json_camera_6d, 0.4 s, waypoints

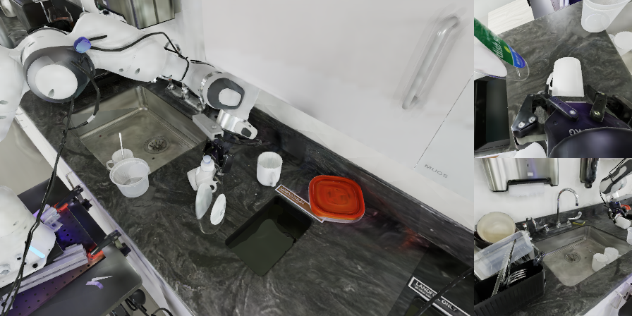R -92 50 993, -39 87 31, -50 -48 72, 84. Camera 924, 1 -70 -71
{"arm": {"position": [-0.092, 0.050, 0.993], "rotation": [-0.775, -0.121, -0.620, -0.499, -0.483, 0.719], "gripper": 0.084}}

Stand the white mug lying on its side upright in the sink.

{"arm": {"position": [-0.097, 0.058, 0.994], "rotation": [-0.789, -0.096, -0.607, -0.493, -0.489, 0.719], "gripper": 0.084}}
